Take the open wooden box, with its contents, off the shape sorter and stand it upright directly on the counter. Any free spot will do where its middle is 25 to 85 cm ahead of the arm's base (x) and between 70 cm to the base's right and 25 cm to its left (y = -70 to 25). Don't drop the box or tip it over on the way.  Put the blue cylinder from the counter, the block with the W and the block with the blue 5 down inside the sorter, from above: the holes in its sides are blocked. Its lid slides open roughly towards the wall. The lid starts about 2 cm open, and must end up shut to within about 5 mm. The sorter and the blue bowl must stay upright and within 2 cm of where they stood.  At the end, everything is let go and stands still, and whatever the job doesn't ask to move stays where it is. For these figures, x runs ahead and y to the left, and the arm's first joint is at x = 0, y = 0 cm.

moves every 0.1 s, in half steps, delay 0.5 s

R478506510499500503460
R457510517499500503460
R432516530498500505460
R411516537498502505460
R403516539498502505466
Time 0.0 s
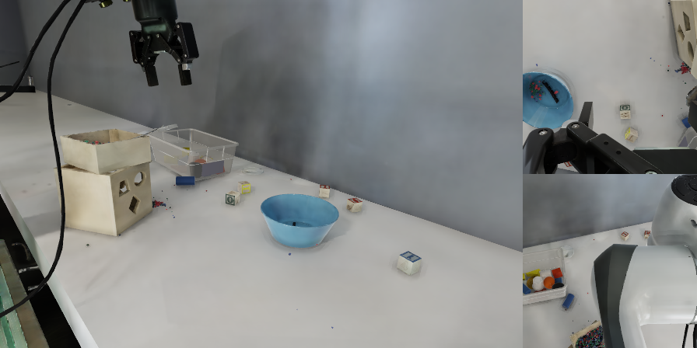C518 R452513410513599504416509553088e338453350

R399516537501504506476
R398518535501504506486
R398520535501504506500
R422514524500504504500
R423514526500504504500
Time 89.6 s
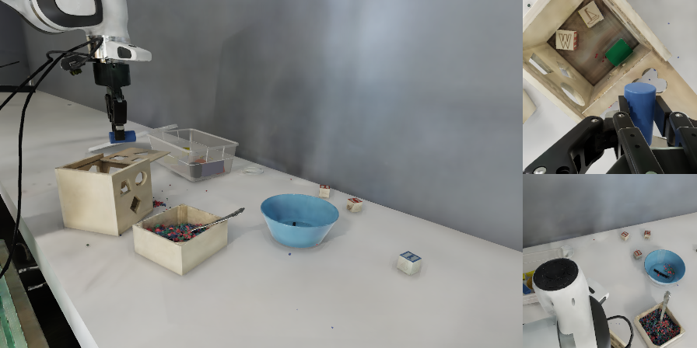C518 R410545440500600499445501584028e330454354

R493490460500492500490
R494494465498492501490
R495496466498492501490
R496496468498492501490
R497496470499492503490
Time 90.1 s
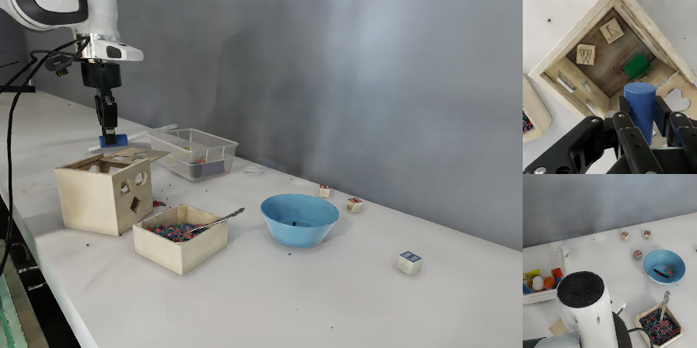C518 R409545429500600500445500583028e324458348

R496496472499494503490
R496492477498494501490
R496490481500494500490
R497488486500492500490
R497486486500492500490
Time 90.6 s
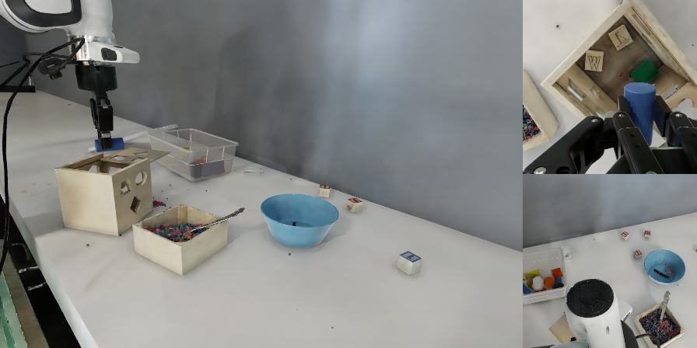C518 R409546425500600499444500583028e321460346

R498486488500494500490
R499486487500494500490
R499488489
R496490493
R496494498
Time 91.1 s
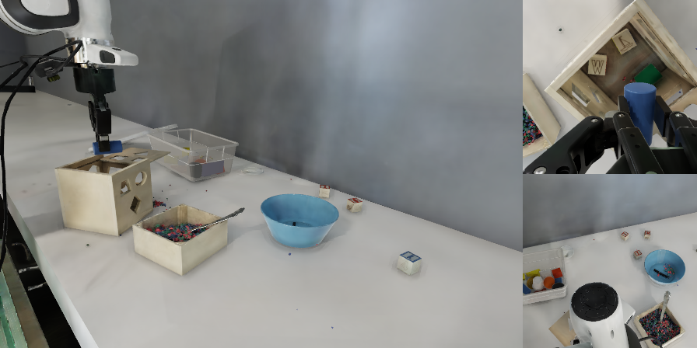C518 R408547423500600499444500583028e320461345

R497498502
R498500505
R498500505
R498500505
R498500505
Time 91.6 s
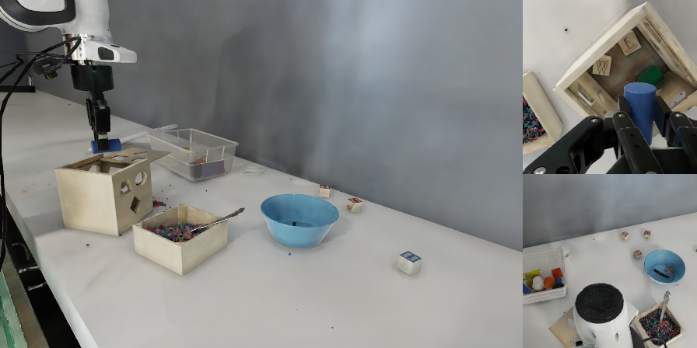C518 R409546421500600500442501581029e318462345

R498500505
hold
hold
hold
hold
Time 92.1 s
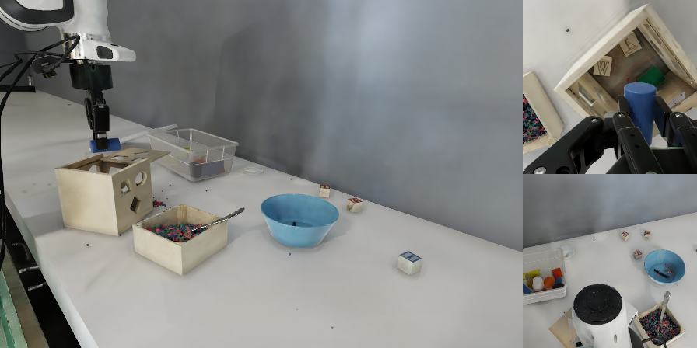C518 R408546421501600499441501581029e317462345

hold
hold
hold
hold
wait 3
R500524500
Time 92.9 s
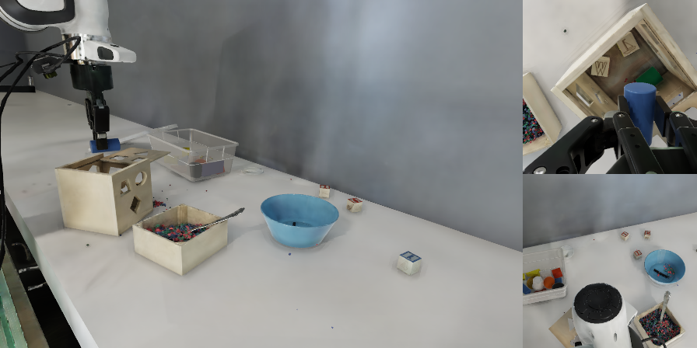C518 R408546422500600499442500581029e318462345

R500546500
R500572500
R502592499
R502600499
R499598498
R499590498
R500584500
R500560500
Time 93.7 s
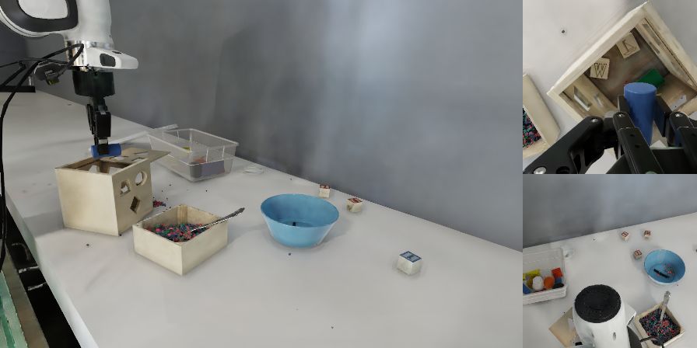C518 R408550422499600499442500581029e319461346

R498554501
R498550501
R498544501
R498542501
R498538501
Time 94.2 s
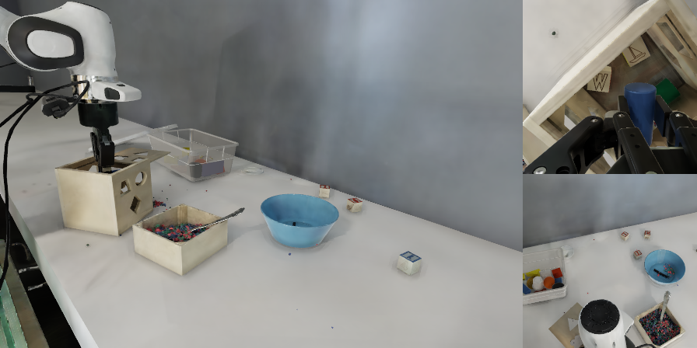C518 R409565422499600498442500581029e323457350

R498536501
R497530499
R496528500
R496528500
R496528500
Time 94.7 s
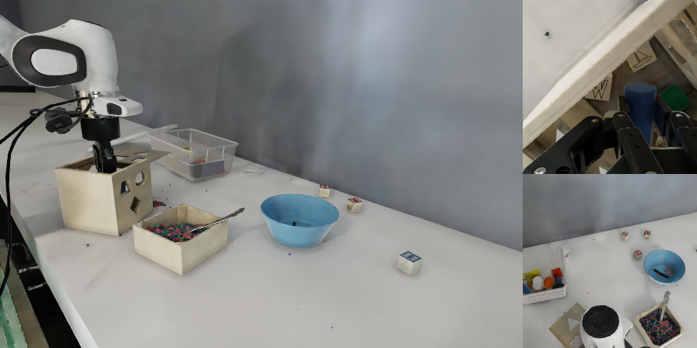C518 R409573422498600498442500581029e327455353

R497528499
R497522499502498499514
R496518500502498499507
R497514499502498496507
R498510501
